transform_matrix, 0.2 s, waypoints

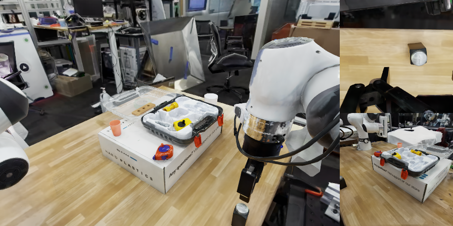R 285 66 136, -1 0 -100, 9 100 0, 89. Camera 264 453 543, 47 -73 -49, -85 -53 -3
matrix: -0.996 0.088 -0.005 0.285 0.088 0.996 0.001 0.066 0.005 0.001 -1.000 0.136; gripper: 0.089

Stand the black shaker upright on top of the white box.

matrix: -0.995 0.099 -0.001 0.291 0.099 0.995 -0.004 0.071 0.001 -0.004 -1.000 0.123
